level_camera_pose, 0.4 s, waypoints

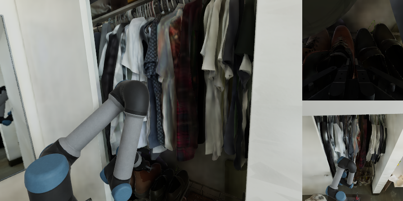R -60 582 822, 34 77 54, 84 0 -54, 8. Camera 494, -1 18 98, 100 6 0
R485646456534577554584500446008

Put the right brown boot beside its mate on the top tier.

R485646456534577554584500446000
